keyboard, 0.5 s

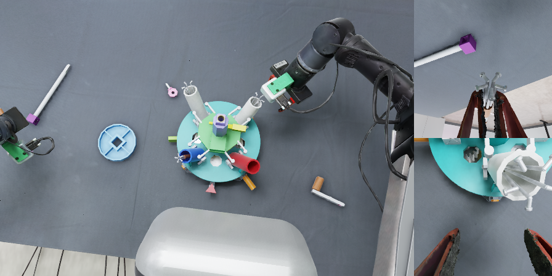R 172 877 342, -37 90 -24, -57 -2 82, 53. L -489 882 274, -28 89 37, -80 -1 -60, 8. Camera 1027, 0 96 26, 100 0 0

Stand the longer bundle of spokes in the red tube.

R> a8 w5 k1 q1 j1 L> x8
